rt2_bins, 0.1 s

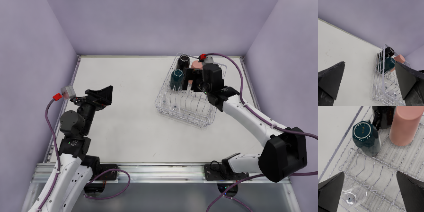R 384 -147 210, 84 24 -49, 16 -97 -20, 88. L 285 245 279, 99 -13 10, -16 -76 63, 88. Camera -111 12 855, 49 0 -87, 0 -100 0

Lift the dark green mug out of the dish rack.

0 133 131 124 123 131 129 0 128 128 128 128 128 128 0
